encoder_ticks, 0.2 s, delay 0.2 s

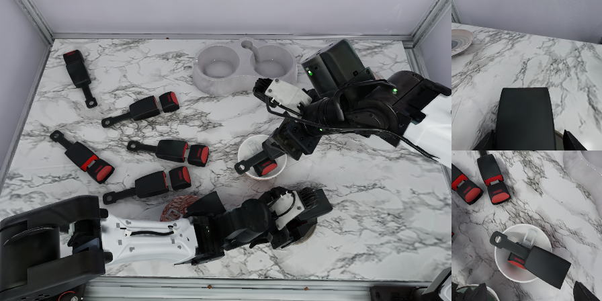R joints 41 96 84 -46 -9 -16, 308 -104 196, 30 47 -83, 85 -52 1, 73. L joints -73 126 69 37 -5 -3, 176 -160 85, 35 -87 -34, -93 -37 0, 61. Camera 1 -6 720, 44 2 -90, 1 -100 -1
2510,3136,2999,1528,1941,1867,73,1213,3480,2834,2466,1992,2017,61

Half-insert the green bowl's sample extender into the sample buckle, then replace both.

2510,3136,2999,1528,1941,1867,74,1213,3480,2834,2470,1993,2020,19
